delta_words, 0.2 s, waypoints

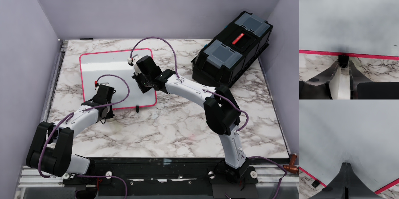R -45 861 551, -48 72 51, 74 2 67, 0. L -208 929 436, -10 85 52, 99 2 16, 14. Camera 956, 0 88 48, 100 0 0

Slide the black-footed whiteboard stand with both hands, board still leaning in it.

R left 26 down 12 away 7 tipaway 4 ccw 1 tipleft 3 L left 28 down 1 away 12 tipaway 1 cw 3 close 5
